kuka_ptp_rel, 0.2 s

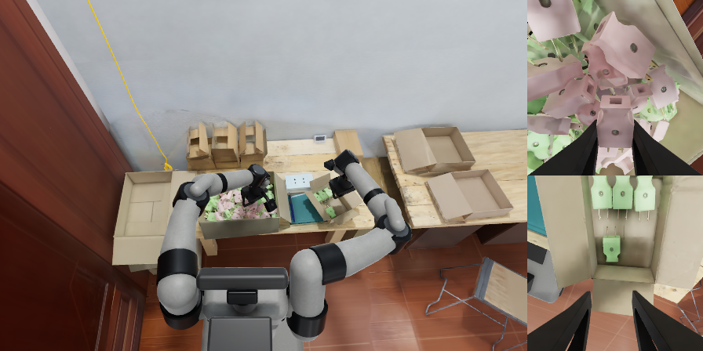R joints -58 58 -53 -91 36 77 -44, 432 -347 163, -3 6 -100, 47 -88 -7, 36. L joints -78 0 -96 -61 -2 9 -83, 435 15 96, -18 39 -90, -66 63 40, 27. Camera -163 -34 1239, 54 -2 -84, -2 -100 1

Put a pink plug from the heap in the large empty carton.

R: PTP_REL {A1 -0.44, A2 -0.31, A3 -0.39, A4 0.39, A5 -0.41, A6 -0.04, A7 -0.50}
R: GRIP(36.9)
L: PTP_REL {A1 -0.06, A2 0.05, A3 -0.03, A4 -0.05, A5 0.03, A6 0.02, A7 0.03}
L: GRIP(4.6)
